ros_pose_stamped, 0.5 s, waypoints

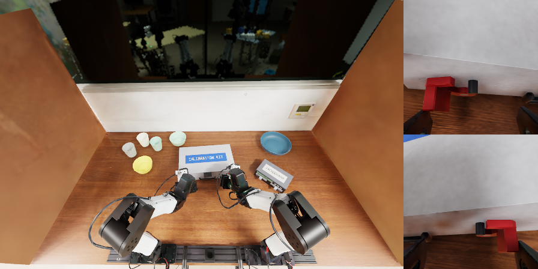R 347 -100 59, 72 24 -65, 7 -96 -28, 65. L 325 114 48, 73 -10 -68, 11 -96 27, 65. Camera -75 20 878, 68 2 -74, 1 -100 -2
right_pose: {position: {x: 0.3475, y: -0.0996, z: 0.0589}, orientation: {x: -0.909, y: 0.026, z: -0.391, w: 0.144}}
right_gripper: {position: 0.0650}
left_pose: {position: {x: 0.3248, y: 0.1142, z: 0.0481}, orientation: {x: 0.910, y: 0.103, z: 0.389, w: 0.102}}
left_gripper: {position: 0.0654}

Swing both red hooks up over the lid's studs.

right_pose: {position: {x: 0.3497, y: -0.0891, z: 0.0692}, orientation: {x: -0.904, y: 0.026, z: -0.397, w: 0.157}}
right_gripper: {position: 0.0652}
left_pose: {position: {x: 0.3344, y: 0.1006, z: 0.0676}, orientation: {x: 0.901, y: 0.103, z: 0.404, w: 0.123}}
left_gripper: {position: 0.0645}
